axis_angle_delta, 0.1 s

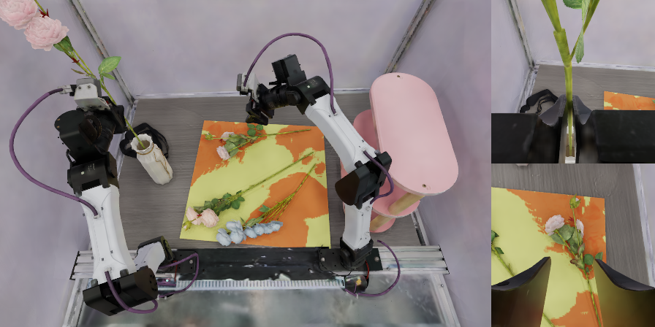R 398 16 298, 22 81 -54, 97 -11 23, 49. L 336 370 405, 99 5 -9, 5 -100 4, 3. Camera -156 13 955, 49 2 -87, -1 -100 -3

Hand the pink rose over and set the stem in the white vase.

right position: 1.7 -2.5 -5.6; rotation: -1.00 -0.03 0.03 11.4; gripper: 5.0
left position: 0.7 -0.2 -3.7; rotation: 0.39 0.60 -0.70 1.4; gripper: 0.0
